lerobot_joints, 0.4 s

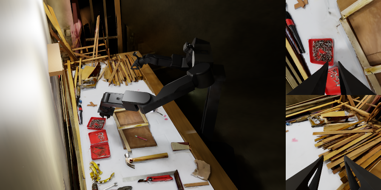R joints -17 41 10 -90 -41 -12 45, 528 -419 146, 81 -7 -58, -8 -100 0, 53. L joints 69 -24 -68 39 10 -67 -18, 604 217 91, 20 -26 -94, -98 0 -21, 24. Camera 153 1562 1228, 12 -82 -56, -99 -14 0
{"right_j1.pos": -16.7, "right_j2.pos": 41.1, "right_j3.pos": 10.0, "right_j4.pos": -89.7, "right_j5.pos": -40.7, "right_j6.pos": -12.1, "right_j7.pos": 45.4, "right_grip.pos": 53, "left_j1.pos": 68.6, "left_j2.pos": -24.1, "left_j3.pos": -67.6, "left_j4.pos": 38.9, "left_j5.pos": 10.4, "left_j6.pos": -67.1, "left_j7.pos": -18.2, "left_grip.pos": 24}

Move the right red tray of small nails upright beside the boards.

{"right_j1.pos": -16.7, "right_j2.pos": 41.1, "right_j3.pos": 10.0, "right_j4.pos": -89.7, "right_j5.pos": -40.7, "right_j6.pos": -12.1, "right_j7.pos": 45.4, "right_grip.pos": 53, "left_j1.pos": 68.1, "left_j2.pos": -21.6, "left_j3.pos": -68.5, "left_j4.pos": 35.5, "left_j5.pos": 9.5, "left_j6.pos": -65.1, "left_j7.pos": -20.8, "left_grip.pos": 25}
